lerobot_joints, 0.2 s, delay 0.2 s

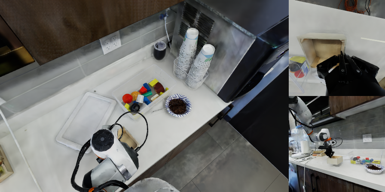R joints 12 18 -7 -123 2 149 -2, 606 59 68, 14 1 -99, -10 99 0, 5. Camera 360 50 911, 41 -32 -85, -60 -80 0
{"j1.pos": 12.4, "j2.pos": 17.6, "j3.pos": -7.0, "j4.pos": -122.6, "j5.pos": 2.4, "j6.pos": 149.1, "j7.pos": -2.4, "grip.pos": 6}

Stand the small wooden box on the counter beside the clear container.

{"j1.pos": 12.1, "j2.pos": 18.8, "j3.pos": -6.0, "j4.pos": -125.3, "j5.pos": 3.6, "j6.pos": 154.6, "j7.pos": -3.5, "grip.pos": 0}
